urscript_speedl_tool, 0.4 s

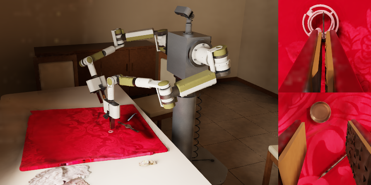R -250 760 1916, 33 91 -27, -64 1 -77, 30. L -168 835 1663, 0 100 -1, -57 1 82, 2. Camera 867, 0 34 94, 100 0 0

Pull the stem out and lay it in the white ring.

speedl(in_tool([0.000, 0.000, 0.000, 0.00, 0.00, 0.00]), a=5) # right
rq_move(164) # right
speedl(in_tool([-0.003, -0.005, 0.025, 0.00, 0.00, 0.00]), a=5) # left
rq_move(255) # left
